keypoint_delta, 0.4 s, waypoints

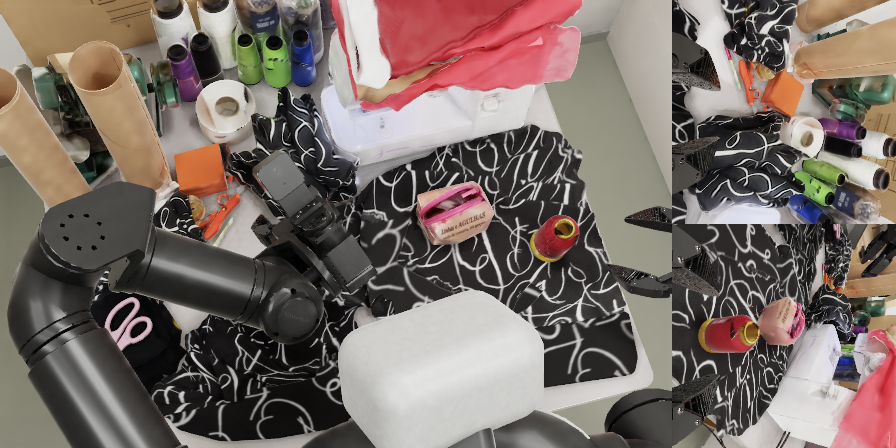R 419 1181 419, -78 47 41, 46 0 89, 78. L -84 1130 455, -36 76 55, 79 -7 61, 47. Camera 1305, 0 93 36, 100 0 0

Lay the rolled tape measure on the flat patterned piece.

R500500500502500505498500496 L458561541427488478481501449
